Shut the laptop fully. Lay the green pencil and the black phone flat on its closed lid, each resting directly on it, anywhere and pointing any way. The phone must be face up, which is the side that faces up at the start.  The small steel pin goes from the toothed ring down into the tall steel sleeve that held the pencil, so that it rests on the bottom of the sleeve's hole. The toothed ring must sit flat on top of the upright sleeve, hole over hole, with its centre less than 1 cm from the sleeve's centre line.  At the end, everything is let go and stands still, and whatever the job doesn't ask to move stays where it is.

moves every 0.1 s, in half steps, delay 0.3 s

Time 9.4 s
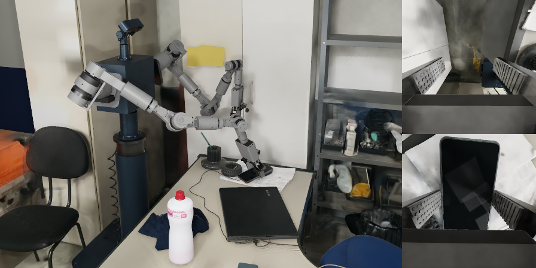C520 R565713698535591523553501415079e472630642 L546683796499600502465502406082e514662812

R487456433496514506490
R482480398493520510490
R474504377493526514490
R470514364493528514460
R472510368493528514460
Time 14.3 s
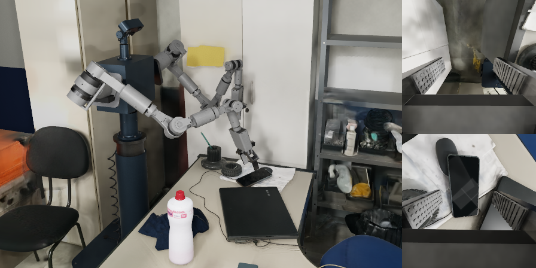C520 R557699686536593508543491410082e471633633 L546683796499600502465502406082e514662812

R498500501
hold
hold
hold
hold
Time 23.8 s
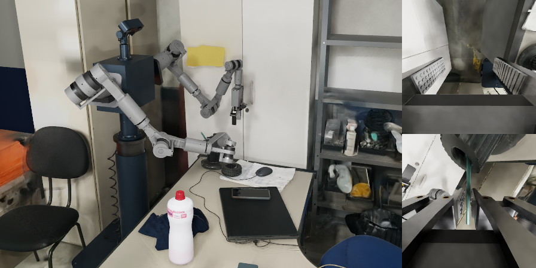C520 R505683734471531591424551459008e458650645 L546683796499600502465502406082e514662812

R500500500500500500495
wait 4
R492480497
R482460495
R474444492
R467432491e479524474
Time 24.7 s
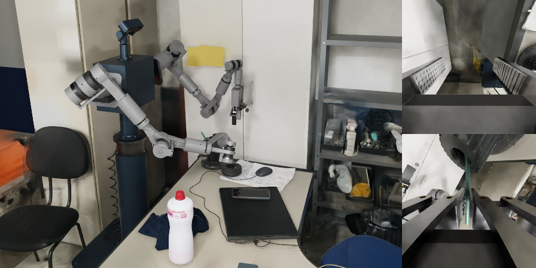C520 R505683733471531591424550459006e457651645 L546683796499600502465502406082e514662812

R472434478497500497495e488518459
R476446463489500496495
R509478430477504493495
R537514399466506489495
R548526383461506487495e537464408
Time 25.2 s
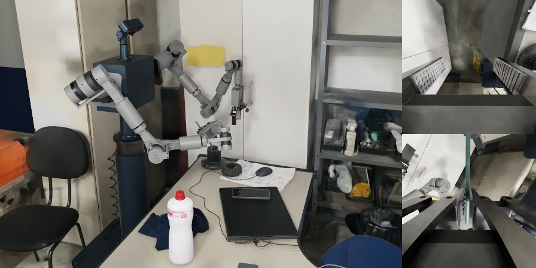C520 R498667730471533590425550457006e454655639 L546683796499600502465502406082e514662812

R549524381461506487495e535458409
R549528376458506486495
R550526378458508486495
R550528380458508486495
R549530381459506488495
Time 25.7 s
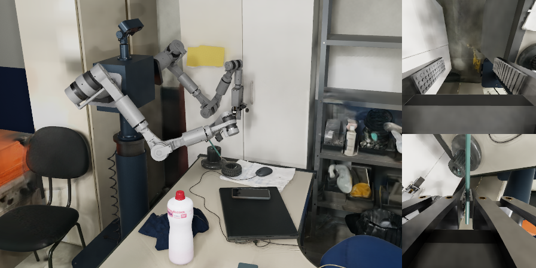C520 R507671703480562576427542446006e460649622 L546683796499600502465502406082e514662812

R547534382459506488495
R547536382461508487495e507476468
R545542382461508487495e502484475
R543544388459508488495
R543548388459506488495
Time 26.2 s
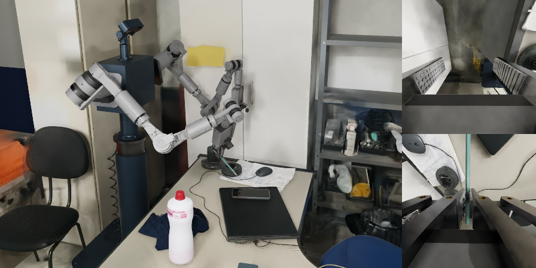C520 R519680671493588547427528437006e465639607 L546683796499600502465502406082e514662812

R543548388461506487495
R542550386459508488495
R540550387459506488495
R539548394462506489495e493510499
R536546397464506488495e494514505
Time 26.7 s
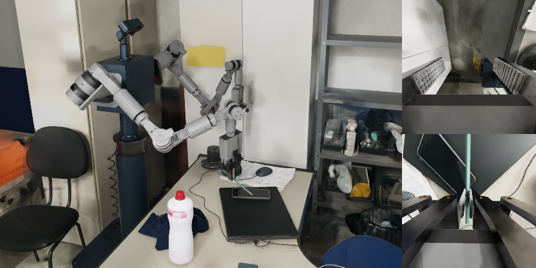C520 R531692640507599511426512434006e464635601 L546683796499600502465502406082e514662812

R524550436477504493495
R511554466488502497495
R503544488
R497532497
R498514501
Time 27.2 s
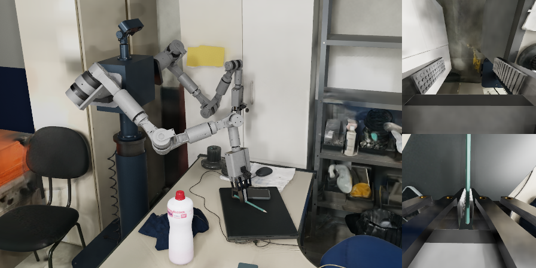C520 R541705616517597481424500435006e463636600 L546683796499600502465502406082e514662812

hold
hold
hold
R500500500500502500517
R500500500500502500517
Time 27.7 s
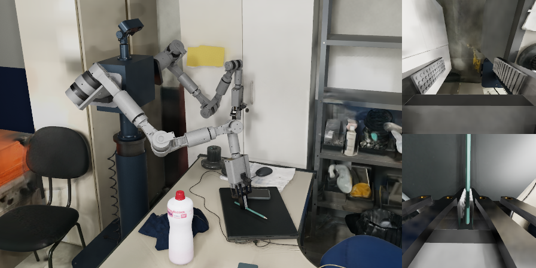C520 R541710615517596480424500435006e462638601 L546683796499600502465502406082e514662812

R500500500500500500515
R500500500500500500505
hold
hold
hold
R500478500
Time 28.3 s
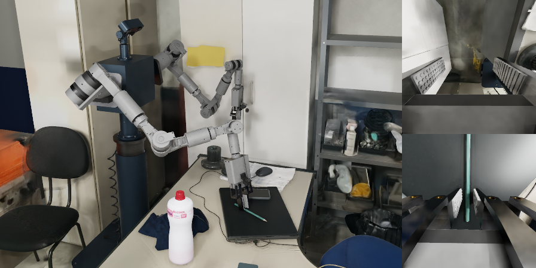C520 R541710615517596479424499436021e462638601 L546683796499600502465502406082e514662812

R499458498
R474448481
R448444463
R428456445
R417466439
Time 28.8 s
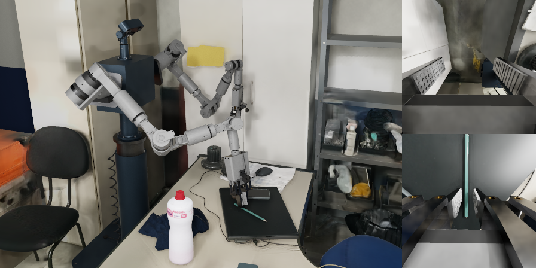C520 R539705615516597480424499435021e461637598 L546683796499600502465502406082e514662812

R433478449e451520450
R453486464e464516470
R475494485
R494498492
hold
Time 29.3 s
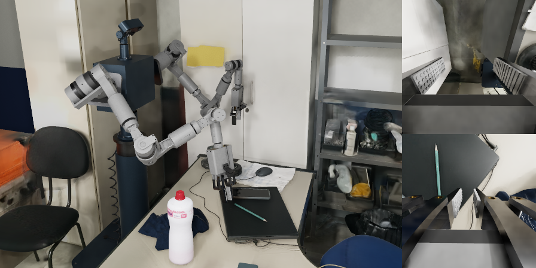C520 R522695603516597479423499436021e452639583 L546683796499600502465502406082e514662812

hold
L497502479500496500494
L496504458501490502494
L493508426500484504487
L491508403498478505491
L487510385498474505485
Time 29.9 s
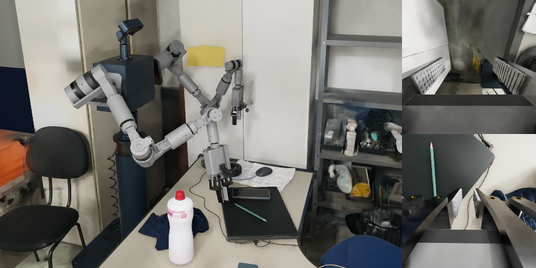C520 R520694602516597479424499435021e449640582 L546683794499600503468502405079e514662809

L485510377500472504490e491488427
L485510372500474504483e493484433
L487510376500474504491
L484510375498474505484
L484508375499474507490
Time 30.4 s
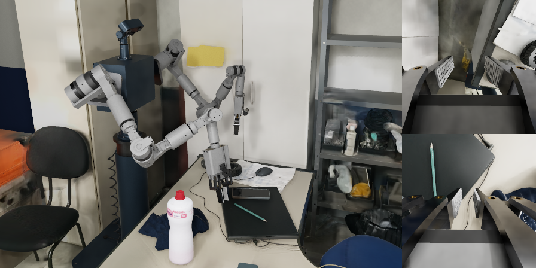C520 R520694602516597479424499435021e449640582 L544686766494600501492501400055e511659790

L484508375499472507483e501468445
L486508374498472505491e505464454
L488510382500474504485
L486508383500474504492
L488520411500480504490
